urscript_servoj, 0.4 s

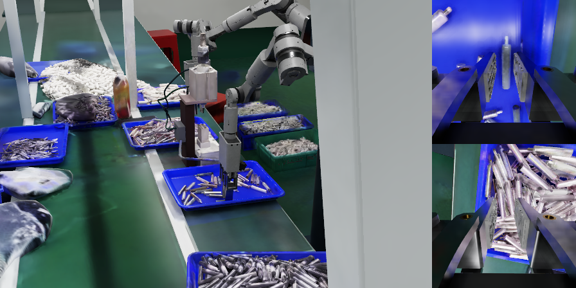R joints -50 60 73 -108 65 119 -49, 409 -312 122, -2 0 -100, 97 24 -2, 20. L joints -16 65 34 -99 -104 42 102, 458 231 33, 3 -1 -100, 3 100 -1, 19. Camera 901 1625 851, -26 -88 -40, -96 28 0
servoj([-0.8678, 1.0391, 1.2758, -1.8788, 1.1375, 2.0729, -0.8541]) # right
rq_move(192) # right
servoj([-0.2816, 1.1347, 0.5944, -1.7302, -1.8141, 0.7380, 1.7822]) # left
rq_move(193) # left

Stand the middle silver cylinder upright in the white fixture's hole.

rq_move(184) # right
servoj([-0.2665, 1.1525, 0.6011, -1.7152, -1.8061, 0.7280, 1.7741]) # left
rq_move(192) # left
